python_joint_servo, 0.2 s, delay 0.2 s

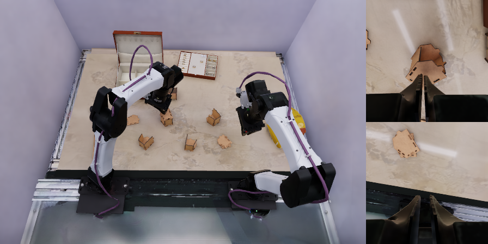R joints 14 69 64 -70 0 -1, 198 -254 158, 23 7 -97, 26 -97 0, 14. L joints -37 119 102 -79 -13 -109, 317 83 88, 4 25 -97, 95 -30 -3, 3. Camera -193 -7 960, 47 0 -88, 3 -100 2
right.servo_j([0.240, 1.203, 1.113, -1.225, -0.004, -0.019])
right.gripper.move(0.014)
left.servo_j([-0.639, 2.076, 1.774, -1.374, -0.232, -1.904])
left.gripper.move(0.003)

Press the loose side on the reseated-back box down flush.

left.servo_j([-0.634, 2.065, 1.719, -1.315, -0.217, -1.917])
left.gripper.move(0.002)
